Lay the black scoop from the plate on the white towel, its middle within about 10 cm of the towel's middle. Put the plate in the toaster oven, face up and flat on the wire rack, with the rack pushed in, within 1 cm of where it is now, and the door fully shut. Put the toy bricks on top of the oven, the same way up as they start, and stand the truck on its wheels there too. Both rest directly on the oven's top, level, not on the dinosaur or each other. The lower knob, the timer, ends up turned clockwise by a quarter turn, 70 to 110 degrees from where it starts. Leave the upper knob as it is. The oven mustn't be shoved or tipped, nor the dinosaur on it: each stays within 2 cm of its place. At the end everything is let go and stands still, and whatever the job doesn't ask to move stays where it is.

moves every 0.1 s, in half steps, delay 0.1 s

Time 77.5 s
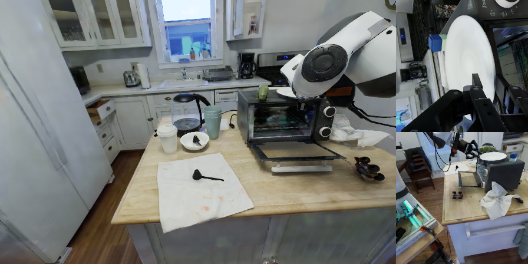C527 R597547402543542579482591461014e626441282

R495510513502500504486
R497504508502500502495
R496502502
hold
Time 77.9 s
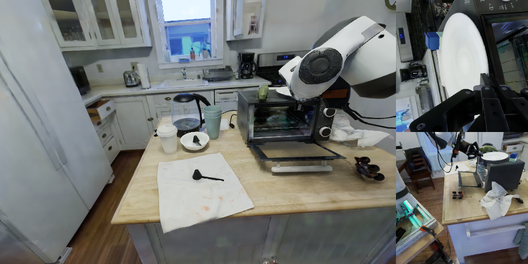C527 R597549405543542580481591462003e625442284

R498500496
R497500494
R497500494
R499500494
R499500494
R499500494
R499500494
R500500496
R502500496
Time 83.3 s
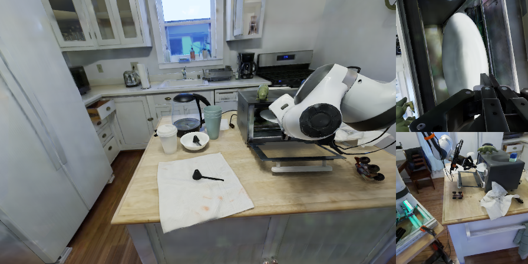C527 R582573399528543586485590459003e613449294

R482502573499496494498
R483500564499496494498
R485500560500496496498
R484502556500494496498
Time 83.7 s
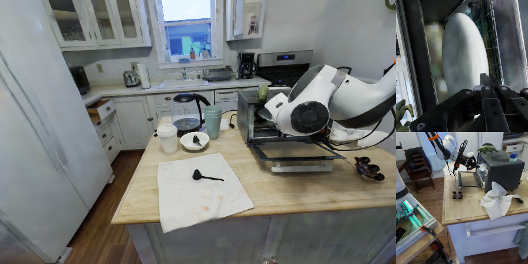C527 R582574404529543585485590460003e612452297

R486502552500494496498
R488504550499494494498
R487504548499496494498
R487506544499496494498
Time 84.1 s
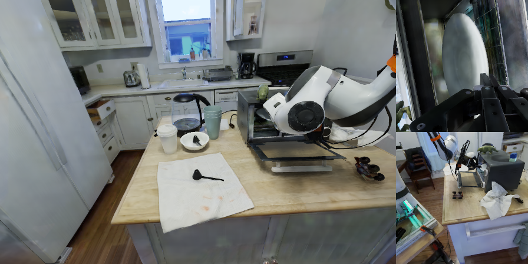C527 R581575407529543586485590459003e611453299

R487506542500496496498
R486504538500496496498
R488500534500496496498
R488498532500494496498
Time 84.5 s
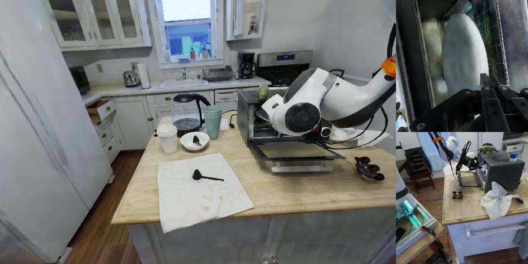C527 R581577409529543585485590459003e610454301

R487496530500494496498
R489496529500496496498
R491496527
R492498519
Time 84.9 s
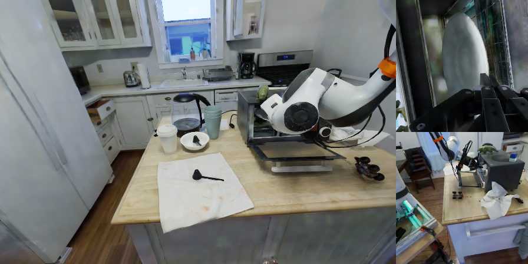C527 R581576411528543586487590459003e610455302

R493502509
R494502501
R496502496
R499500494
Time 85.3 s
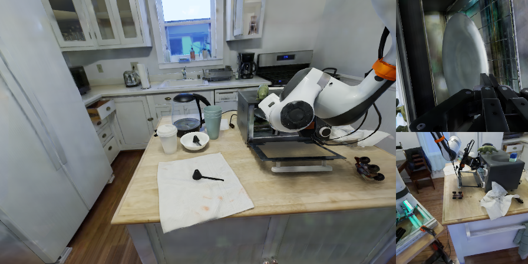C527 R580576413528543586488590459003e610456303

R502498496
R504496498
R504496498
R504496498
R504496498
R502496498
R502496498
R502496498
R502496498
R502496498
R502496498
R502496498
R502496498
R504496498
R504498496
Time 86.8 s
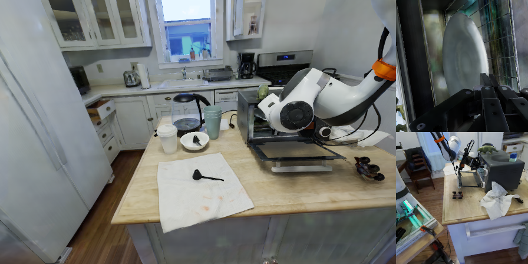C527 R579576413528543586487590459003e610456303

R504498496
R504500498
hold
hold
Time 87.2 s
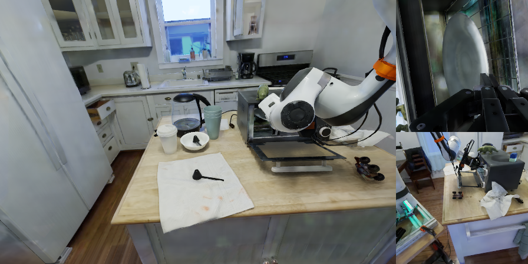C527 R580576412528543586488590459003e610455303

R500498500502500500514
R498496500500500500506
R498494500500500500508
R498496498
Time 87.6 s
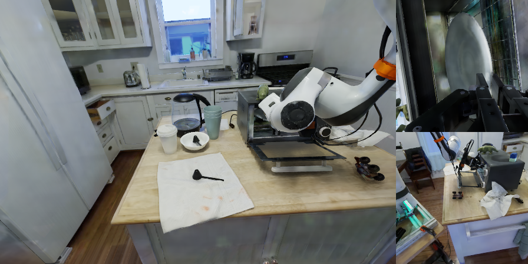C527 R580575413528542586488591459009e610455302

R500498498500498500506
hold
R494498479
R488494463
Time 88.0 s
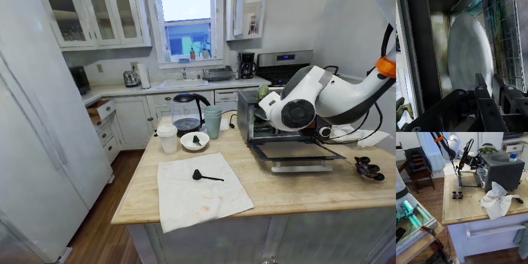C527 R580574412528542586487591460015e610454301

R479486440
R475482422
R473478406498502500486
R474478398498502500486
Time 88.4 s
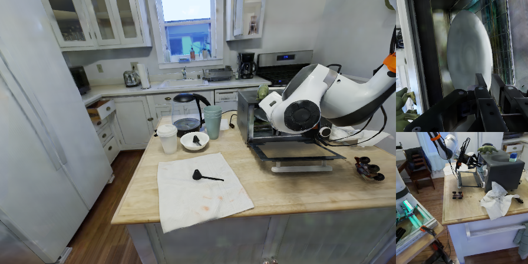C527 R576572404527542587488591460013e611451297

R474478396498502500488
R485484421
R485494421
R483502419498500500500
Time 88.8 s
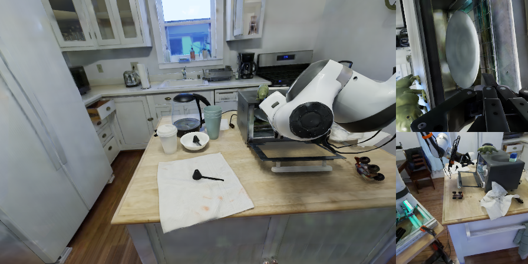C527 R572568392526541587488591461000e612448290

R475508408
R477510424
R475516420500500502500
R475522420
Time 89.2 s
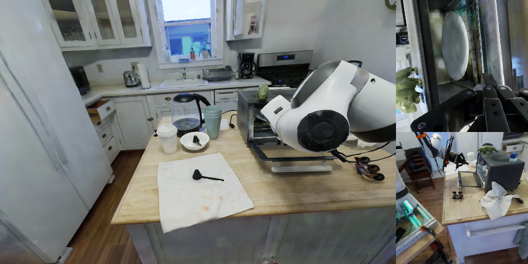C527 R568568380525541588490591460000e612446286

R472530413501502506500
R475528426
R471532427499502506500
R469538425498500504500
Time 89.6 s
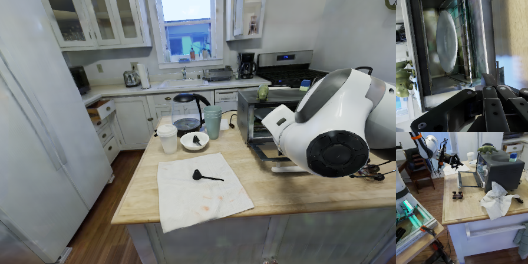C527 R565571369524540588490592461000e610446283

R466546417
R472544433
R468554433496502504500
R466564433494500505500
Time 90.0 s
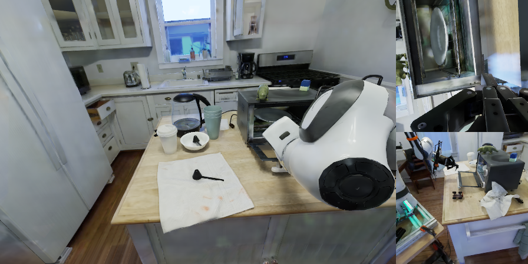C527 R561574359522540589491592461000e608447281

R461572428493500505500
R467564441492502503500
R464576452490500503500
R458588465489500505500
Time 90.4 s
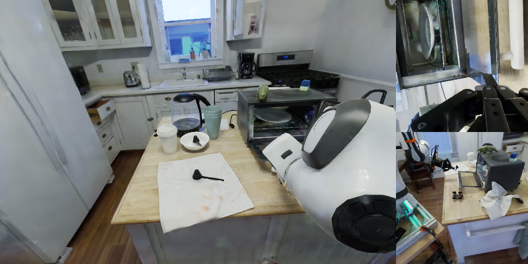C527 R557580350519543588492590458000e603449282

R452604471487498506500
R456598505485498506500
R461586531487498506500
R470570552489498505500
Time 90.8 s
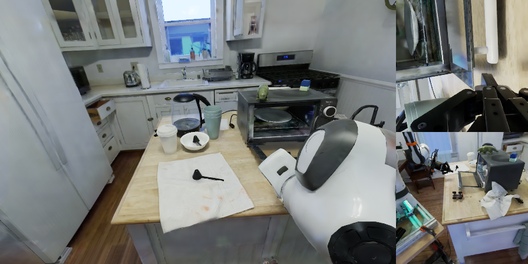C527 R554589348518546587493589455000e598453284

R476558557489500505500
R482550552489500505500
R483546544491500505500
R482542536490498503500
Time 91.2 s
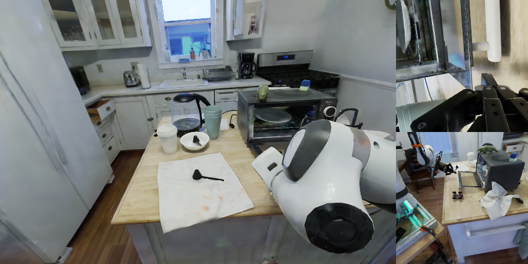C527 R553592356518547586491588454000e597455288

R483540528492498503500
R483538526492498503500
R483534530494500503500
R484534534494500503500
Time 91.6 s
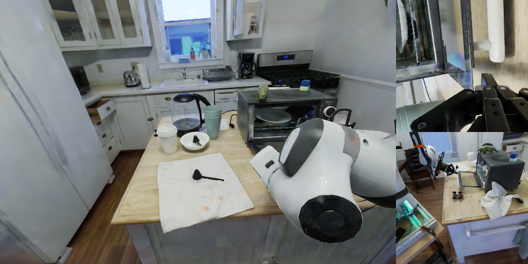C527 R553593358517548586492588453000e596456290

R486530536494500503500
R486528532494500503500
R485524528494500503500
R485522524
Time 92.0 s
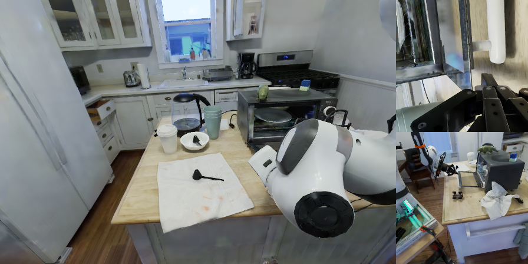C527 R553595359517549586491587452000e596457291

R484520520
R484520520
R484520520
R488518518
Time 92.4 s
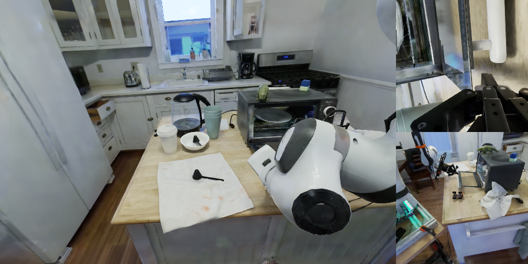C527 R552595361517549585490587452000e595458292

R491514511
R494510503
R498506496
R499504492
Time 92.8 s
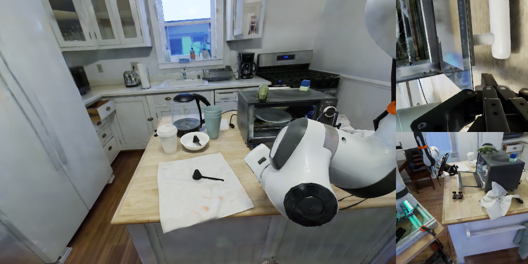C527 R551597363517550585490587451000e594459293

R501504492
R503502492
R503502492
R503500494
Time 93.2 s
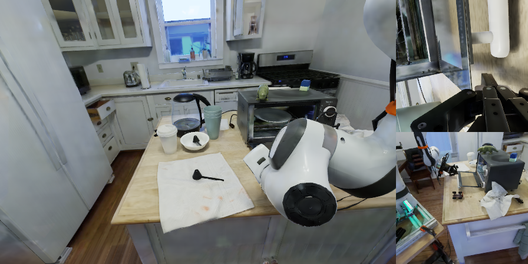C527 R551598363517551585491586450000e594459293

R503500494
R503500494
R503498494
R502498496
R502498496
R500496498
R500496498
R500496500
R502496500
R502496500
R502482500
R502468500
R502448504
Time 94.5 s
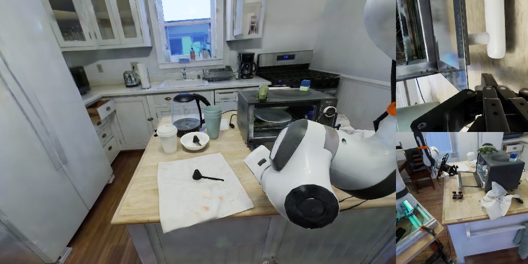C527 R550597362516551585491586450000e595459292

R505432506
R506412513498500498500
R505394524
R507380541496500500500
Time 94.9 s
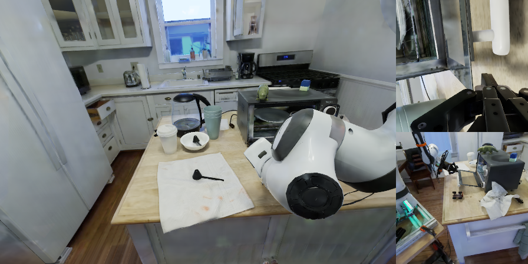C527 R550589363516551585491586450000e599454290

R510376555
R514380571
R515388581496502498500
R517402591
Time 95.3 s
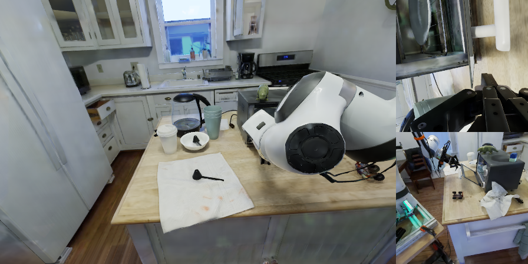C527 R549573370515552584490586449000e608448286

R513412599494502499500
R510428608
R507442612
R506462588
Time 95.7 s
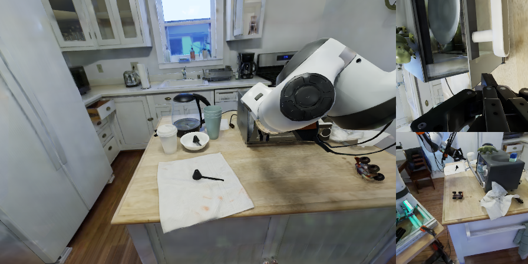C527 R551562383515553583490585448000e613446285

R504476584
R499486579496500498500
R498494567
R495500565
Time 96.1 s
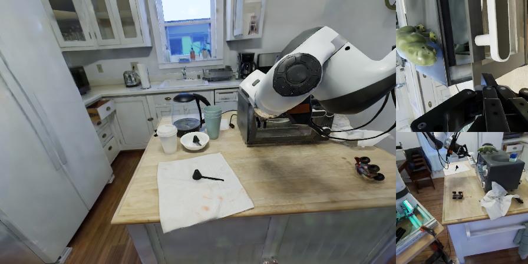C527 R552557392515553583490585448000e614446287

R495506563
R496508551
R496510549496500500500
R495512547
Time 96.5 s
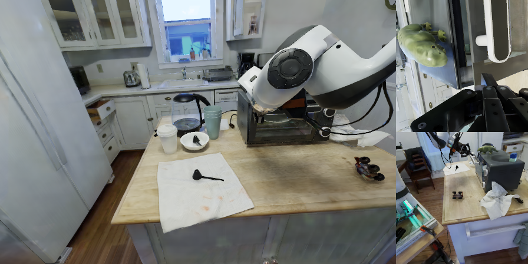C527 R552557397516553583490585448000e614447289

R497512541
R496512539
R496512539
R496512537
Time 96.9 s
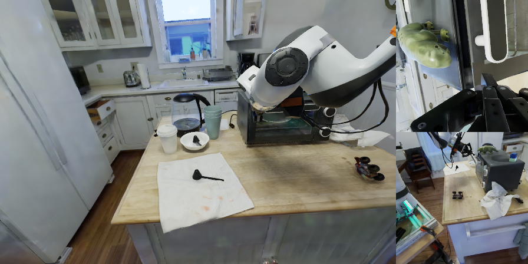C527 R552557399515554583489584447000e614447290

R496512537
R496512535
R496512533
R495512531
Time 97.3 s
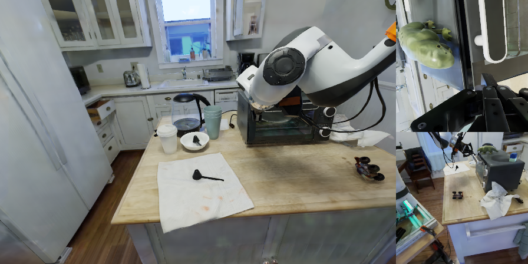C527 R552557401516554583489584447000e613448291

R497512530496500498500
R497512530
R497512530
R497512529
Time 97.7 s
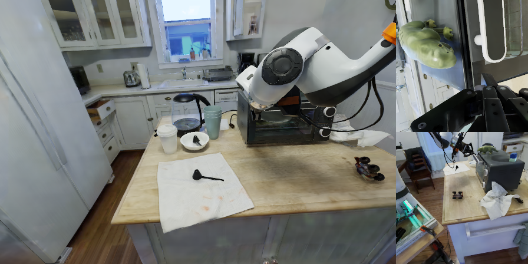C527 R552557402516554583489584447000e613448292

R497512529
R499512526
R499512524
R499512522
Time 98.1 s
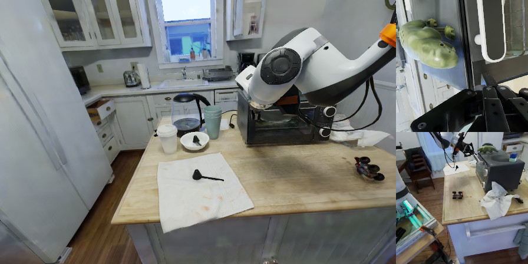C527 R551557403516554583489584447000e613449292

R498512520
R498512520
R500512518
R500510514
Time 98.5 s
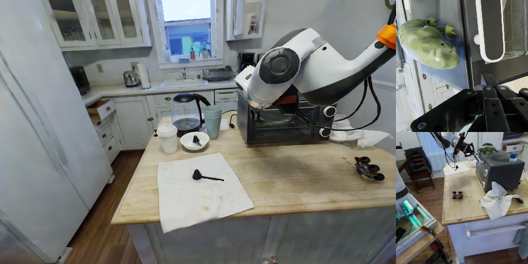C527 R552558405516555582489584446000e612449293

R499506506
hold
hold
hold
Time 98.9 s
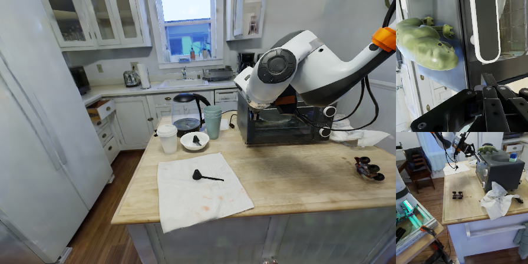C527 R551559405516556582489583445000e612449294

R495482478
R491466453
R492454426493502495540
R497442402487506489540
R510440396486508485540
R540458395480512480540
